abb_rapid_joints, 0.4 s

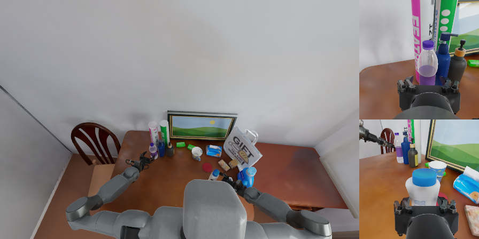R joints 22 5 -105 107 59 18 -13, 406 -222 118, 52 67 -52, 79 -61 0, 75. L joints 40 -19 24 -101 -68 3 -14, 553 309 136, 85 -23 -48, -27 -96 0, 79. Camera -43 56 1366, 63 2 -78, 7 -100 3
T_ROB_R: MoveAbsJ [22.5,5.1,-105.0,106.7,59.3,17.6,-13.3], vmax, fine, tool0;
T_ROB_R: g_MoveTo 75.4;
T_ROB_L: MoveAbsJ [39.6,-19.3,24.0,-100.7,-67.7,3.2,-13.6], vmax, fine, tool0;
T_ROB_L: g_MoveTo 78.8;

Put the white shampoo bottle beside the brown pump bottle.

T_ROB_R: MoveAbsJ [23.7,3.7,-104.2,108.0,59.3,15.2,-14.3], vmax, fine, tool0;
T_ROB_R: g_MoveTo 59.1;
T_ROB_L: MoveAbsJ [44.0,-10.3,23.3,-94.7,-67.9,-16.6,6.3], vmax, fine, tool0;
T_ROB_L: g_MoveTo 86.0;
